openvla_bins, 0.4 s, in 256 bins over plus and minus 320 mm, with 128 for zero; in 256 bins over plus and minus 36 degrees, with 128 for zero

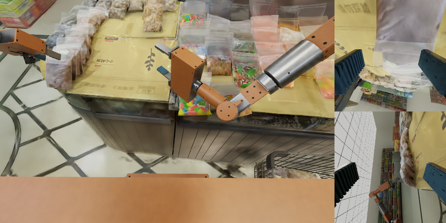R -22 -180 544, -68 -62 38, 0 52 85, 88. L -481 -224 650, 29 5 96, -96 -6 29, 73. Base. Camera 575, 0 -53 -85

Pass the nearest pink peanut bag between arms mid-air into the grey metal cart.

128 128 128 128 128 128 253 78 144 142 96 78 143 207 128 128 129
